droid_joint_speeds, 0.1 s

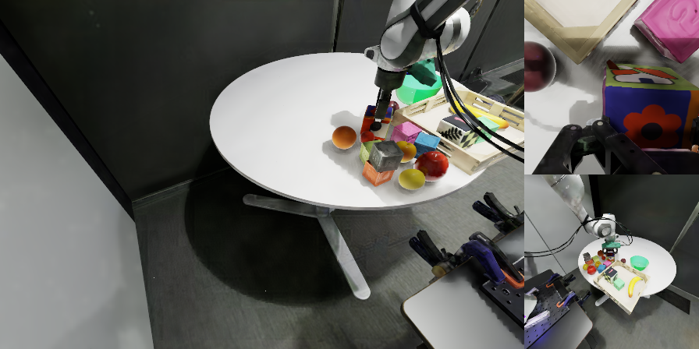R joints -8 38 3 -109 -3 147 -45, 624 -54 54, 0 0 -100, -67 74 0, 70. Camera 151 536 529, 65 -25 -71, -43 -90 -8

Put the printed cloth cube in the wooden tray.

[0.00, -0.03, 0.00, -0.01, 0.00, -0.02, 0.00, 0.66]
